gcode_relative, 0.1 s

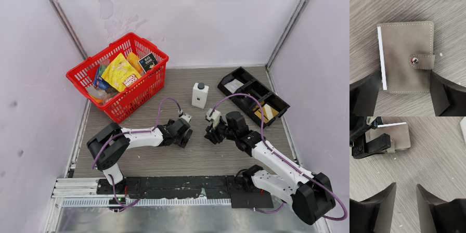R 219 -126 116, 48 66 -58, 81 -59 0, 34. L 241 23 22, 54 -24 -81, -49 -87 -7, 75. Camera -171 10 952, 50 2 -86, -1 -100 -3

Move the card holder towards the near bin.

T1 G91 G1 X0.0 Y0.0 Z0.0 A0.0 B0.0 C0.0 S33.7
T2 G91 G1 X0.0 Y-4.4 Z-1.8 A0.0 B0.0 C-0.4 S61.8
